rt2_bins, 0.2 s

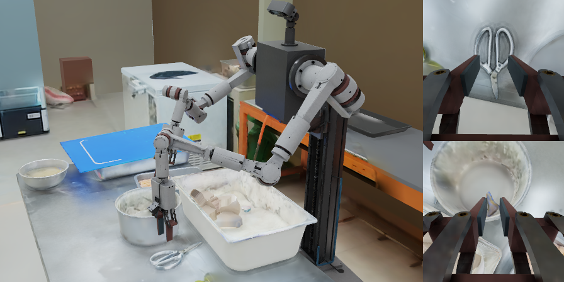R 574 91 190, 40 28 -87, 53 -85 -2, 18. L 629 373 105, 0 0 -100, 34 -94 0, 40. Camera 943 1677 915, -32 -88 -34, -94 34 0

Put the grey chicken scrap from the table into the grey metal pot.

0 138 149 104 127 124 147 209 128 128 128 128 128 128 121
